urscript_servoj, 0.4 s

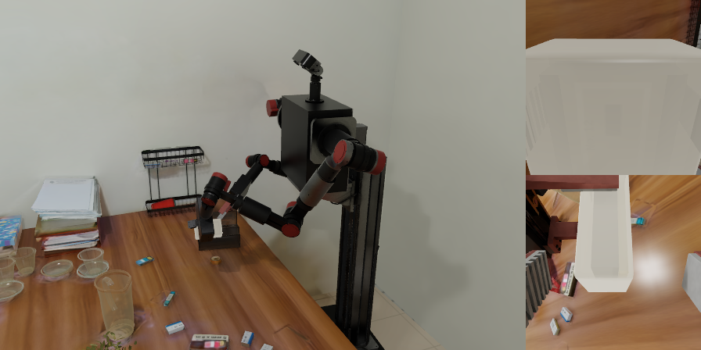R joints 88 -97 -111 -115 10 59 35, 391 -44 235, 70 50 -51, -1 -71 -70, 65. L joints -110 -117 108 -90 -23 97 -31, 473 3 203, 1 -71 -70, -1 -70 71, 61. Torso joints 651. Base. Head -6 51. Camera 655 1543 978, -24 -91 -34, -97 26 0
servoj([1.5278, -1.6995, -1.9302, -2.0132, 0.1785, 1.0296, 0.6141]) # right
rq_move(17) # right
servoj([-1.9180, -2.0375, 1.8923, -1.5740, -0.4053, 1.6846, -0.5482]) # left
rq_move(33) # left
set_torso([0.651])
set_base([0.000, 0.000, 0.0000])
set_head([-0.1042, 0.8909])

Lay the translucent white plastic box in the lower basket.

servoj([1.5435, -1.7092, -1.9321, -1.9928, 0.1702, 1.0216, 0.6180]) # right
rq_move(13) # right
rq_move(182) # left
set_base([0.000, 0.000, 0.0003])
set_head([-0.1043, 0.8883])
